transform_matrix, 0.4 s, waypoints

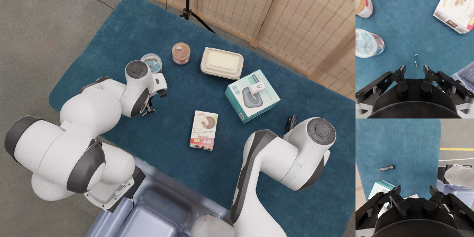R 332 -248 315, 0 -1 -100, -100 -1 0, 85. L 302 283 120, 2 1 -100, -62 -78 -2, 53. Camera -4 -63 1341, 25 16 -96, 54 -84 0
right matrix: 0.006 -1.000 0.003 0.332 -1.000 -0.006 -0.010 -0.248 0.010 -0.003 -1.000 0.315; gripper: 0.085
left matrix: 0.781 -0.624 0.019 0.302 -0.624 -0.781 0.013 0.283 0.006 -0.022 -1.000 0.120; gripper: 0.053

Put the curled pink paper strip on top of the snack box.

left matrix: 0.884 -0.468 -0.013 0.300 -0.468 -0.884 -0.004 0.282 -0.010 0.010 -1.000 0.075; gripper: 0.051
